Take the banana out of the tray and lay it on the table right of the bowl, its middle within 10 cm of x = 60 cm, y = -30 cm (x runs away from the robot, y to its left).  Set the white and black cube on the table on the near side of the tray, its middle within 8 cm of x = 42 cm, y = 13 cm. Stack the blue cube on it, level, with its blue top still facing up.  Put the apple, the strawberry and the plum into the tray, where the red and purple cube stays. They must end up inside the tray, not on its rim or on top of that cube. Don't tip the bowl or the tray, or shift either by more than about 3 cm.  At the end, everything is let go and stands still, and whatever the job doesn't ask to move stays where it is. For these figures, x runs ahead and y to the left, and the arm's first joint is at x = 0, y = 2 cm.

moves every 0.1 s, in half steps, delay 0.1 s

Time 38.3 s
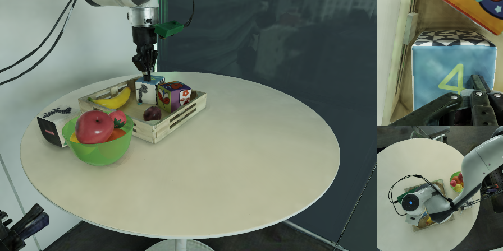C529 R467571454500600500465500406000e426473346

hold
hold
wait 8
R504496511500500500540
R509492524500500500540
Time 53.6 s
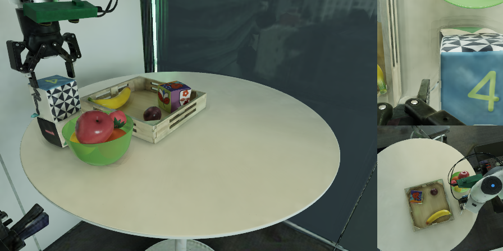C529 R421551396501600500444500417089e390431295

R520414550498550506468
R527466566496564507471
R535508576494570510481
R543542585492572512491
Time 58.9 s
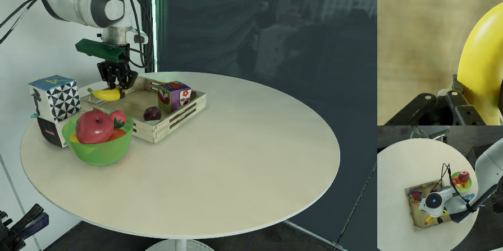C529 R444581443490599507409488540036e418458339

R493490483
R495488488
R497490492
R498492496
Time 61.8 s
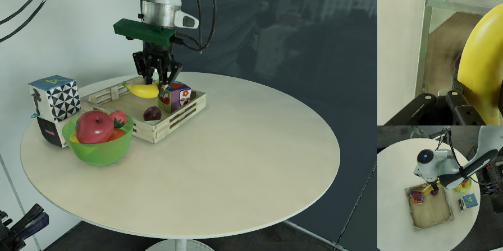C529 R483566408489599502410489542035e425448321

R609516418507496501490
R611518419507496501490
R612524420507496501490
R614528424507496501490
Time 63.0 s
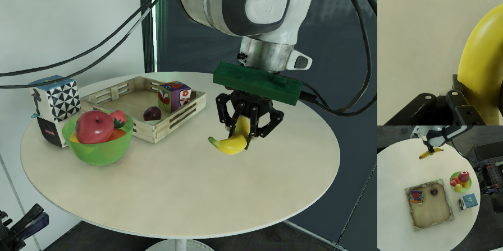C529 R533577363490599503410489543035e445457311

R566572486504494501490
R543566506504494501490
R528550519504494501490
R523536525504496498490
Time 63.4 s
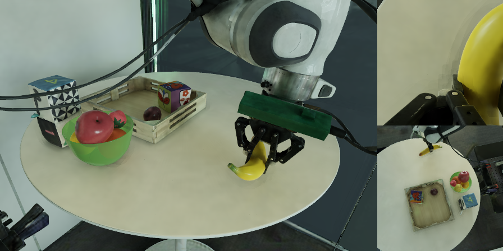C529 R539586358488599503410488543035e451464310

R521520524505496497490
R520512523505496497490
R521506521505496497490
R520506520505496497490
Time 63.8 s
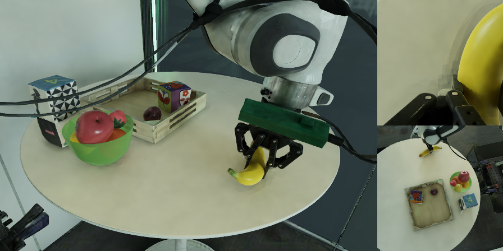C529 R539588359487599503410487542035e452466311

R520506520505496497490
R518508519505496497490
R517508514504496495534
R513508509503498497534
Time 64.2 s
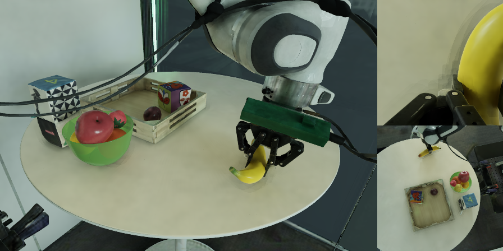C529 R540589361488599504410487541035e453467312

R510504504501498498534
R506500500501500498526
R503498497500500500517
R500498497500500500507
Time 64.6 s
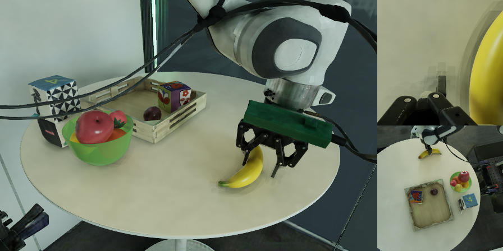C529 R542589362489599505409487540070e453468313

hold
R496500499
R496500499
R496500499
R496500499
R496500499
R496500499
R496500499
R496500499
R496500499
R496500499
R496474499
R497448497
R474408496498500499520
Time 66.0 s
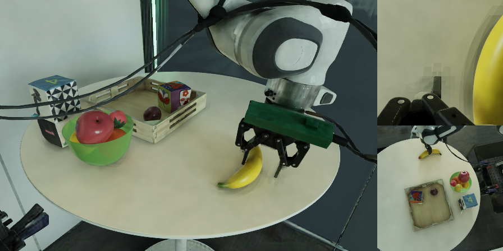C529 R542589362489599505409488540069e452466312

R449374495498500499520
R406364495496502499518
R371368493496504499508
R341388491494506498500
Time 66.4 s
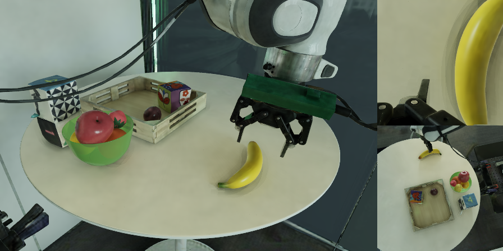C529 R538575363491599506409489539089e446459311

R326406486494506498500
R320420484493508496500
R326428483494508492500
R330432485495508490500
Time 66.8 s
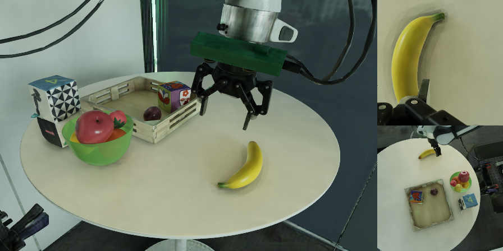C529 R513560365490599504409489540089e427443305

R334432483494508489500
R337432483495508488500
R342430484493508486500
R343432485495508485500
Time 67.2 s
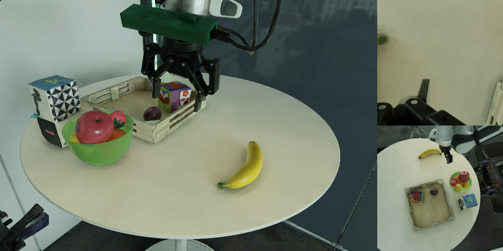C529 R489552366491600503409491541089e409434298

R346434485495508485500
R343450482495508485500
R341464481495508488500
R363510481495508488500
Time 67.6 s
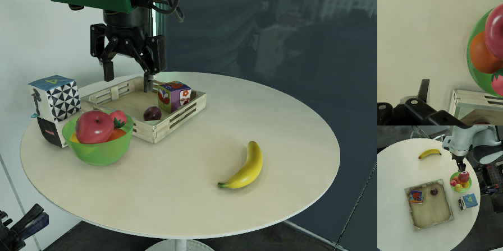C529 R465545367496600501409495542089e393430289

R385548482495508490500
R432566486499508492500
R468570491500508494500
R494544495501508496500
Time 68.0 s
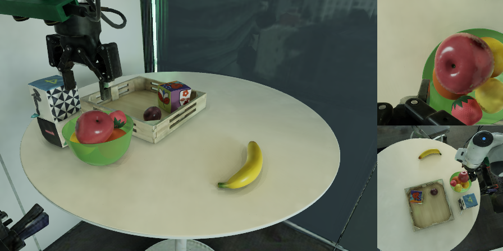C529 R450553365498600499409499542089e385430284

R504522501501506496500
R508506509503506497500
R508498509501506496500
R508496509501506496500
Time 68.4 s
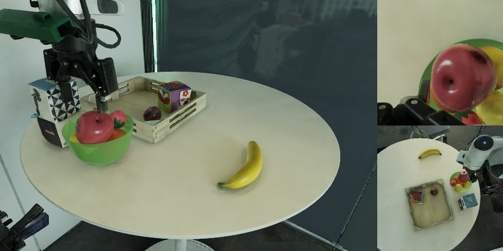C529 R450556364498600499410499543089e386430285

R508496509501506496500
R506496508
R505498504
R504498501
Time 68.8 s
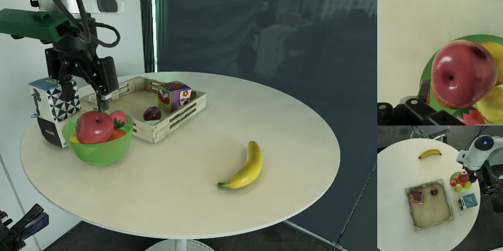C529 R450556365500600500411499545089e386430285

R506498500
R506498500
R506498500
R503498500
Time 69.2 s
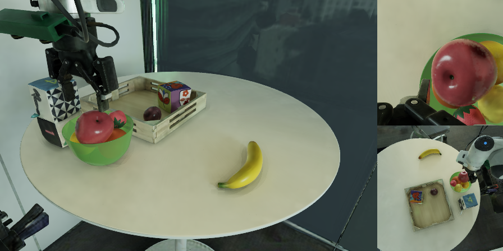C529 R451556365500600500411500545089e385430285

R503498500
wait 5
R506518500
R513534498
R511558499
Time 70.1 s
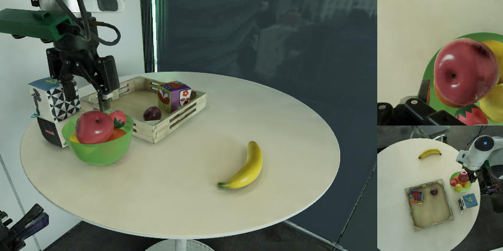C529 R451556365501600500411501545089e386430286

R507578498
R501580498
R498574496
R497556497
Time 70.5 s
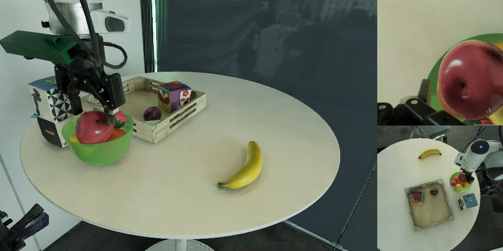C529 R453566365500600500411500545089e392430291

R497540497
R497522495
R497512495
R497506495
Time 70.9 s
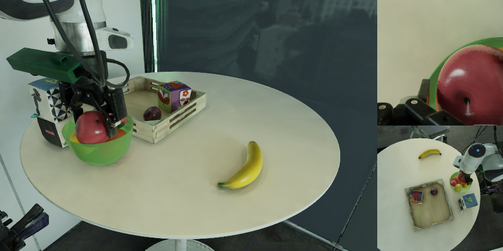C529 R453571365499600499411500545089e396431294

R497504495
R497504495
R498504493
R497504492500500500460
R498502493500500500460
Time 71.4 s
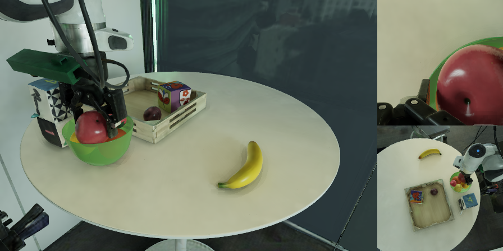C529 R453571365500600500411500545088e396431294

R498498496500500500460
R500496497500500500460
R498492496500500500460
R498484496500500500460
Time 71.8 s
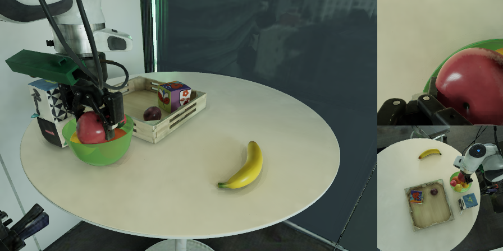C529 R453571365500600500411500545075e396431294

R498470496500500500460
R498456496
R498446496
R494440495
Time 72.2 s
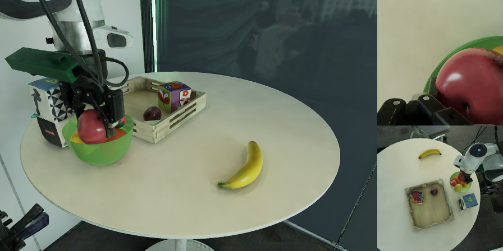C529 R453569365501600500411501545075e394430293

R494450495
R493462496
R491474498
R491482498
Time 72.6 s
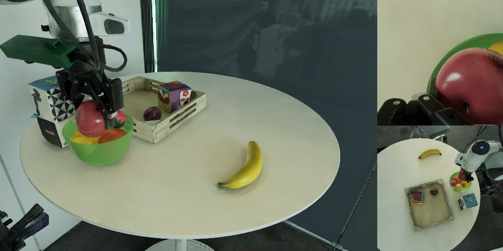C529 R454565365502600500411502545075e391430290

R490486499499500507490
R493486502
R496488505
R499492504
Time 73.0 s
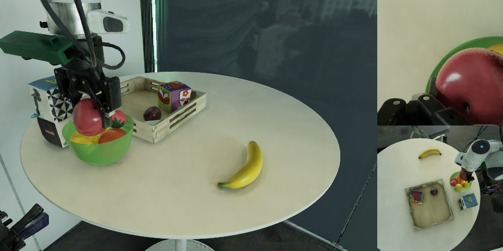C529 R453563364500600500411500546075e390430289

R500496503
hold
hold
hold
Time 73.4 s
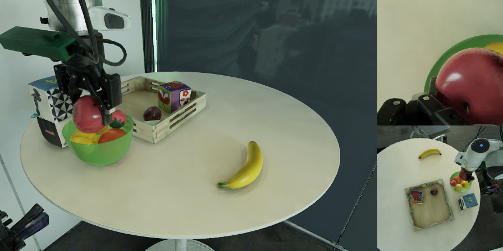C529 R453562365500600500411500545075e390430289

hold
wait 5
R499480504
R499458510
R500440545500504500490
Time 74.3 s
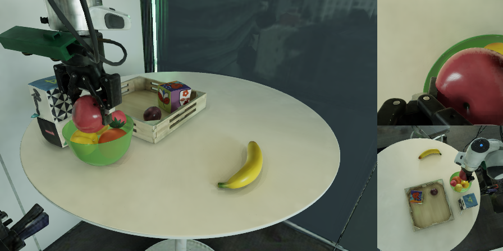C529 R453562365499600500411499545075e390430289

R501428581500510497490
R501440615500514497490
R499460638500520497490
R500486652497522500490
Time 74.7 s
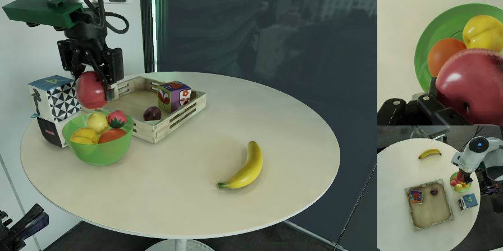C529 R452550378500600502412499548075e391430291

R506508657494522500490
R512522659494522500490
R515528662494522500490
R515538662496522502490
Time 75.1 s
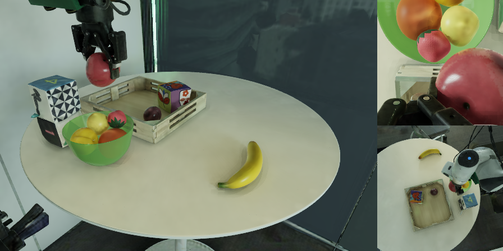C529 R451549397500600502416499554074e399432300

R514544661496522502490
R513566652496522502490
R513584644496522499490
R512614611496518499490
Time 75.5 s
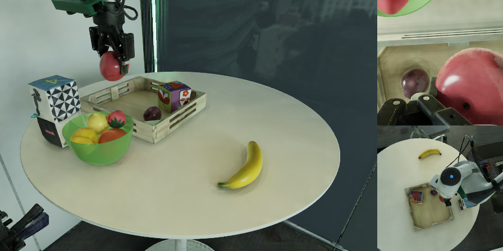C529 R452555421499600502421499562074e412441317

R511638581496514499490
R513638552498510499490
R517630536501508496490
R515600526502508494490
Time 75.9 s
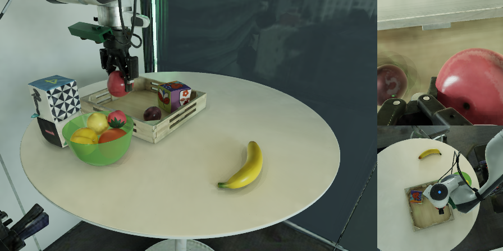C529 R451572428498600498423499564074e419449328

R513572522502506494490
R508544521504506495490
R508530521505506494490
R508518518505506494490
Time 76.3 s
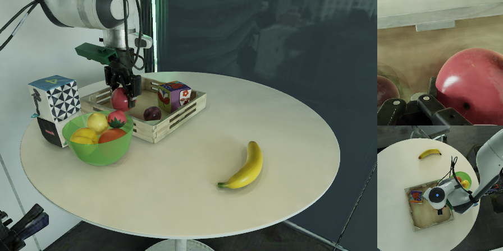C529 R452583428497600498424499565074e422455333

R507514517505506494490
R505510515502506494490
R505510515502504494490
R505510512502504494490
R505512512502504494490
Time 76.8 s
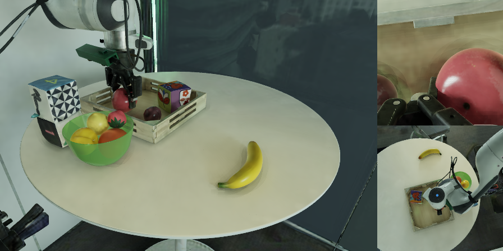C529 R453583429498600498424499565074e422455334

R504510511504504495515
R503508508503504497515
R502504504501502498515
R502500501500502500509
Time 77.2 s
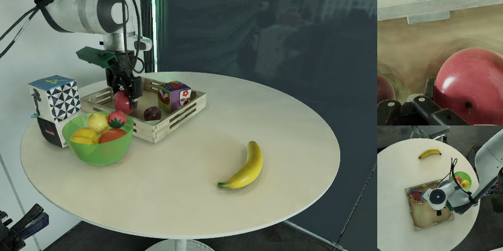C529 R453585430500600500425500566085e423456334

hold
hold
hold
hold
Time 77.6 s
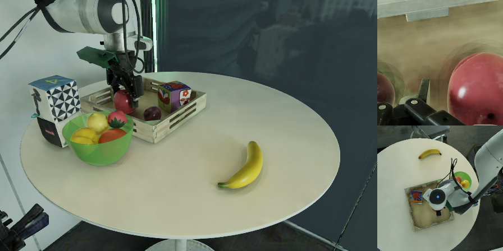C529 R453585431500600500426500567089e422456334

hold
R500474497
R500448497
R501406480
R499370459500502503500
R500358418502504507469
R499362380502504510469
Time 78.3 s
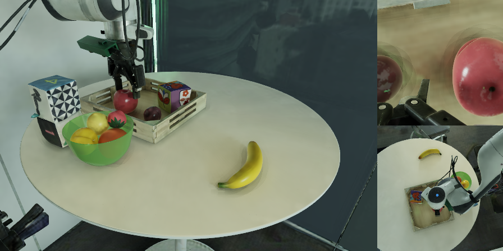C529 R456575432501600502427500568088e420452331

R499390340504504511472
R498416317505504512482
R495442305505504512492
R494458303506504511500
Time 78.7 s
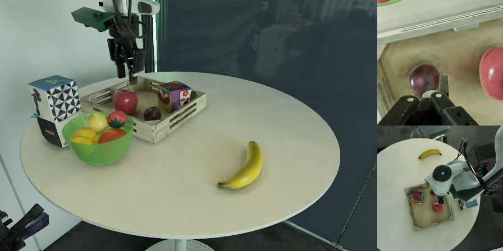C529 R460558412495600505432493573058e413440314

R492482315508506509500
R493500326510506506500
R491524370510502504500
R488540407507500501500
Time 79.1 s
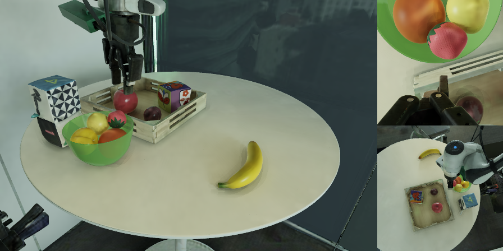C529 R462556392491599507436488576058e406434303

R485532447506498500500
R485518471506496500500
R489504485506496500500
R492496488506494500500
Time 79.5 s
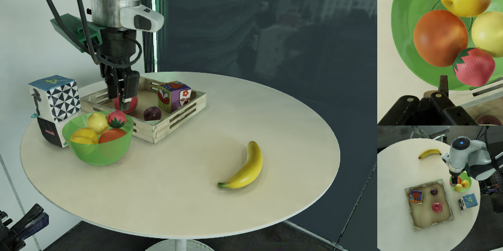C529 R461561384490599509437487577058e403433300

R494494489504494498500
R494496489504496498500
R494496489
R494496489
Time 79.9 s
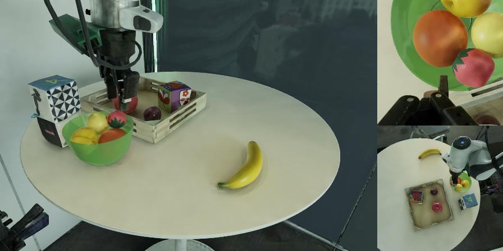C529 R461561384490599510436486576058e403432300

R495496493
R497498497
hold
hold
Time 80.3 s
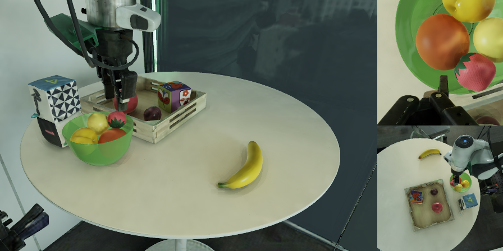C529 R460560382491599510435486575058e401432298

R502502504
R502502504
R502502504
R502502504
R502502504
R502502504
R502502504
R500502503507500495500
R497502500516498490500
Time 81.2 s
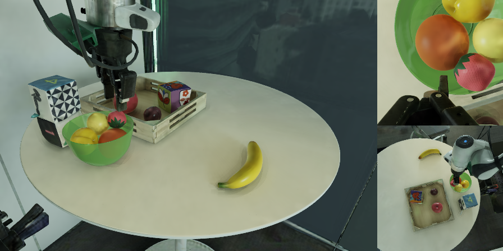C529 R460560382491599511435486575058e401432298

R494502495524498484500
R488502484527496481500
R483502480528496477500
R479504482530496475500
